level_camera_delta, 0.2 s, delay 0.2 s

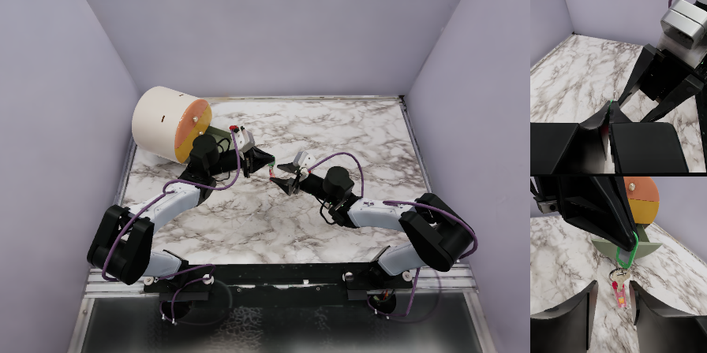R 38 761 452, -88 -2 48, 47 -17 86, 42. L 13 703 467, 95 1 31, 31 -2 -95, 2. Camera 954, 0 87 50, 100 0 0

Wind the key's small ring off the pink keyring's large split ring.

R512513496482504512501 L500500500500500500498
